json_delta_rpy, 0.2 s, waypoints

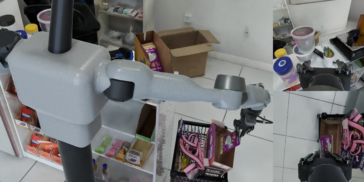R 470 -597 -128, 19 9 -98, -23 97 4, 16. L 302 441 241, 76 -33 -57, -41 -91 -2, 89. Camera -754 -606 1094, 70 31 -64, 41 -91 0

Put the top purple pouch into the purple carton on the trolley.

{"right": {"position": {"x": -4.3, "y": 12.7, "z": -46.1}, "rotation": {"roll": 1.6, "pitch": 0.1, "yaw": -0.1}, "grip": 0.01}}
